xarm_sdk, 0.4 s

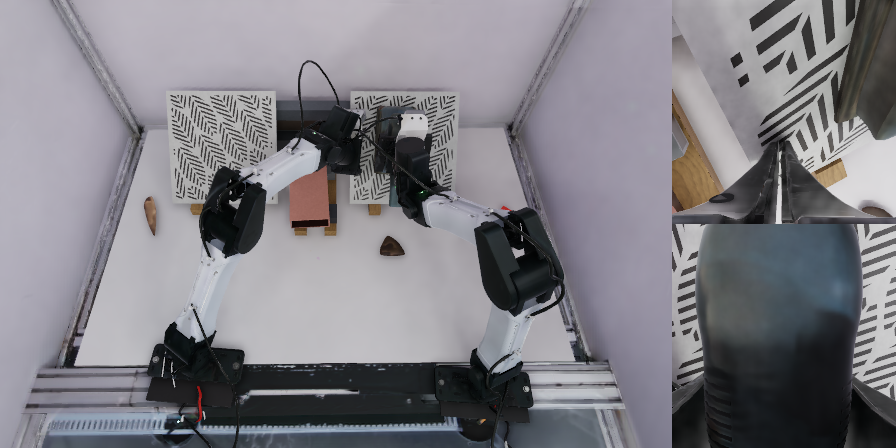R 504 -109 176, 97 8 -22, 8 -100 0, 66. L 504 -13 89, 55 -40 -73, -27 -92 29, 0. Camera -173 -6 928, 51 4 -86, 8 -100 0
right.set_servo_cartesian([504.0, -109.0, 175.7, 179.1, -77.1, 5.5])
right.set_gripper_position(695)
left.set_servo_cartesian([503.6, -12.8, 88.8, 158.1, -37.8, -2.6])
left.set_gripper_position(0)

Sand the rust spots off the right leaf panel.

right.set_servo_cartesian([520.4, -114.2, 209.2, 200.7, -81.4, -14.3])
right.set_gripper_position(264)
left.set_servo_cartesian([498.2, -3.5, 59.1, 161.9, -34.6, -4.0])
